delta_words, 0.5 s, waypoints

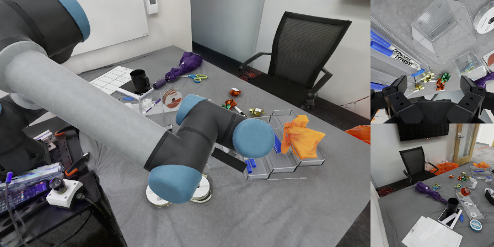R 130 478 447, 6 71 70, -86 -32 40, 85. Camera 613, -4 67 74, 100 6 0

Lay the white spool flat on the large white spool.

R left 47 down 10 away 40 tipnear 12 cw 18 tipleft 20 open 1
